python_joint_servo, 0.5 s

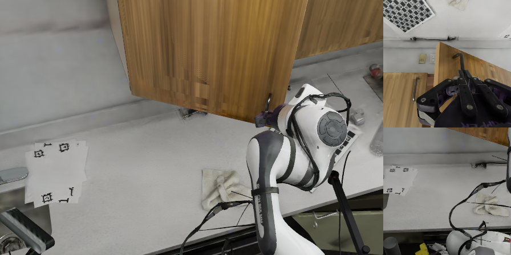R joints -13 -59 -22 -133 2 121 -28, 312 -237 587, 74 -7 -67, 9 100 0, 9. Camera -370 269 1514, 59 -25 -77, -38 -92 0
arm.servo_j([-0.232, -1.033, -0.382, -2.325, 0.031, 2.109, -0.483])
arm.gripper.move(0.009)

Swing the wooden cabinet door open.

arm.servo_j([-0.300, -1.289, -0.264, -2.433, 0.054, 1.953, -0.406])
arm.gripper.move(0.000)
